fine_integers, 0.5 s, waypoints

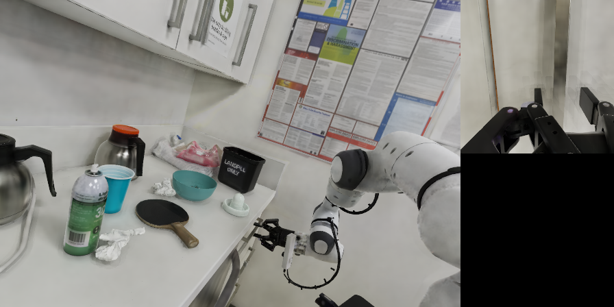R 628 -334 -116, 88 43 -19, 18 8 98, 45. Camera 42 511 407, 70 -68 -22, -62 -73 28
62777,-33414,-11558,10741,17066,14071,4473

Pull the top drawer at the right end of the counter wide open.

62961,-33175,-11847,10711,17275,13985,1
